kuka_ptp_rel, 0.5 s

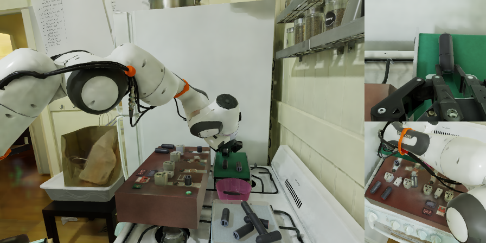R joints -5 45 23 -84 30 151 106, 802 241 83, 36 56 -75, 84 -55 -1, 20. Camera 278 -530 420, 38 90 -20, 92 -39 -4

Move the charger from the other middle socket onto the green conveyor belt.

PTP_REL {A1 0.18, A2 -0.60, A3 -0.23, A4 -0.39, A5 -0.28, A6 0.09, A7 0.48}
GRIP(35.4)
